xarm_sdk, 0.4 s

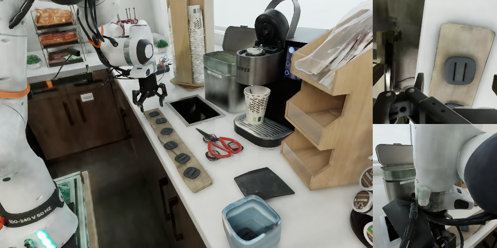R 422 372 41, -2 0 -100, 99 11 -2, 84. Camera 206 -551 478, 32 81 -49, 91 -42 -9
arm.set_servo_cartesian([421.9, 372.4, 41.4, -178.9, 0.1, 96.5])
arm.set_gripper_position(850)

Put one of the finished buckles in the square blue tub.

arm.set_servo_cartesian([427.5, 374.9, 43.5, -179.7, 0.3, 95.8])
